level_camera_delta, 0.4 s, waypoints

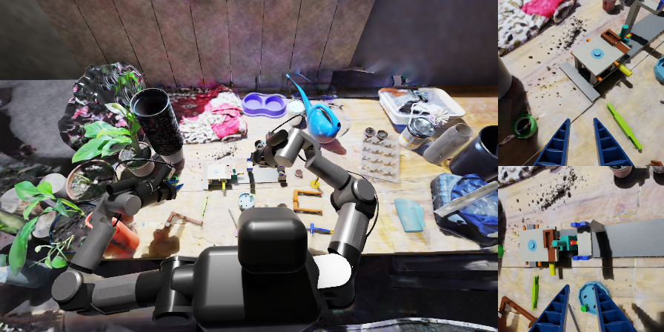R 42 949 562, -37 88 29, 92 39 0, 25. L -287 983 492, 47 64 61, 80 -1 -60, 23. Camera 1154, 1 86 51, 100 -1 0

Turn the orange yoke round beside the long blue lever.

R592496487479547493501 L491500499501500501500
